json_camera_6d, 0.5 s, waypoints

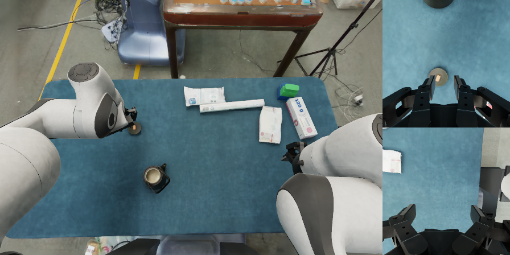R 260 132 555, 1 37 93, -3 93 -37, 85. L -251 -6 776, -2 38 93, -90 40 -18, 30. Camera 876, 0 -38 -93
{"right": {"position": [0.260, 0.132, 0.555], "rotation": [1.000, 0.023, -0.017, -0.028, 0.929, -0.370], "gripper": 0.085}, "left": {"position": [-0.251, -0.006, 0.776], "rotation": [0.442, 0.834, -0.331, -0.897, 0.405, -0.179], "gripper": 0.030}}

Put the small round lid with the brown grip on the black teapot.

{"right": {"position": [0.260, 0.132, 0.555], "rotation": [1.000, 0.023, -0.017, -0.028, 0.929, -0.370], "gripper": 0.085}, "left": {"position": [-0.253, -0.017, 0.881], "rotation": [0.092, 0.924, -0.372, -0.996, 0.084, -0.038], "gripper": 0.031}}
